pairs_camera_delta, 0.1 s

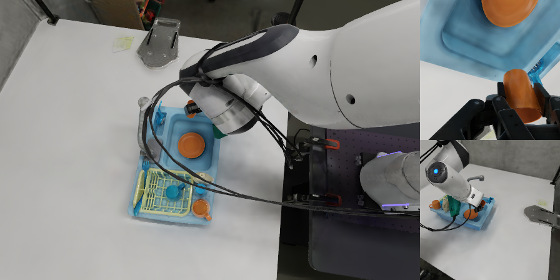R -57 -97 723, -55 12 83, -77 32 -56, 39. Camera 829, 0 -32 -95

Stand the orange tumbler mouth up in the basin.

position x=-26 y=+9 z=+13 rotation rx=+9.5 ry=+0.5 rz=-13.7 grip=-39
